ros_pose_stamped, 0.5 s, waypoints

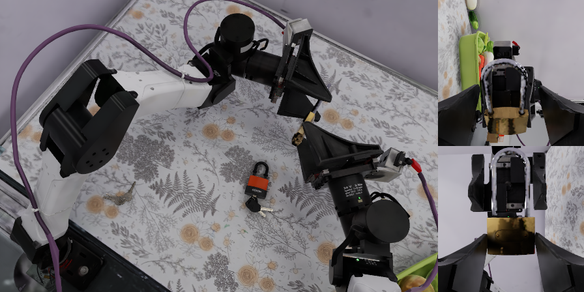R 414 -12 198, 71 70 0, 0 0 -100, 57. L 475 -2 202, 22 -98 0, -1 0 100, 75. Camera 139 -6 762, 29 19 -94, 54 -84 0
right_pose: {position: {x: 0.4135, y: -0.0122, z: 0.1985}, orientation: {x: -0.654, y: 0.272, z: -0.273, w: 0.651}}
right_gripper: {position: 0.0569}
left_pose: {position: {x: 0.4750, y: -0.0017, z: 0.2023}, orientation: {x: 0.702, y: 0.074, z: 0.079, w: 0.704}}
left_gripper: {position: 0.0750}

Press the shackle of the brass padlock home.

right_pose: {position: {x: 0.4135, y: -0.0122, z: 0.2006}, orientation: {x: -0.652, y: 0.270, z: -0.275, w: 0.654}}
right_gripper: {position: 0.0163}
left_pose: {position: {x: 0.4753, y: -0.0017, z: 0.2011}, orientation: {x: 0.703, y: 0.076, z: 0.079, w: 0.702}}
left_gripper: {position: 0.0008}
